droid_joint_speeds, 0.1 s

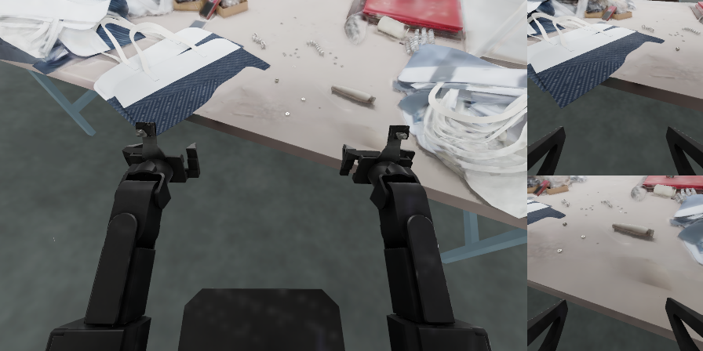R joints 5 4 -2 -105 -5 0 33, 552 -230 112, 92 0 -38, -1 -100 -1, 99. L joints -5 -5 1 105 6 0 -32, 550 225 111, 93 -2 -37, -2 -100 1, 99. Torso joints 60. Base. Camera 217 24 552, 51 -2 -86, 0 -100 3

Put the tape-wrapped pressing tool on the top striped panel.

[0.00, 0.00, 0.00, 0.00, 0.00, 0.00, 0.00, 0.01, 0.00, 0.00, 0.00, 0.00, 0.00, 0.00, 0.00, 0.01, 0.000, 0.048, 0.015, 0.02]
